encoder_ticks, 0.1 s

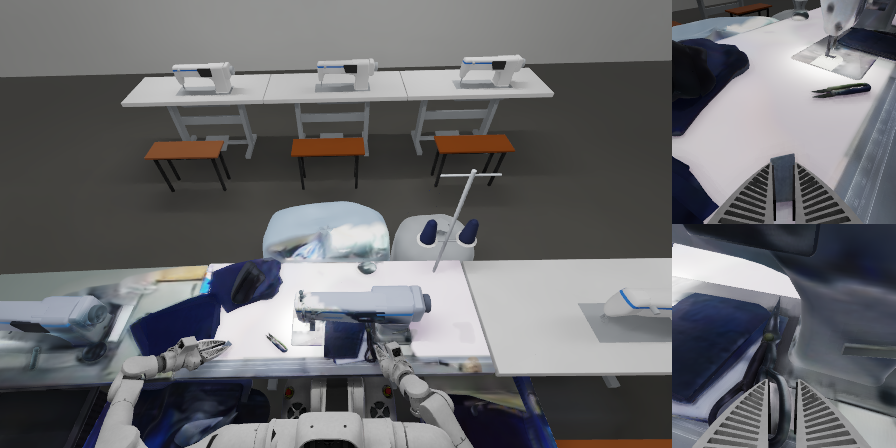R joints -116 -36 9 -153 47 -55 -20, 369 -187 39, 68 21 -70, 28 -96 -1, 26. L joints 107 78 -6 -64 -53 -20 -64, 385 473 32, 47 -61 -64, -78 -62 1, 18. Camera -70 -28 1319, 66 2 -75, 0 -100 -2
729,1643,2151,308,2578,1421,1815,26,3269,2941,1980,1316,1448,1816,1321,18

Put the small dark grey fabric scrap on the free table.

730,1642,2152,310,2576,1424,1817,26,3231,2899,1971,1336,1498,1817,1300,35
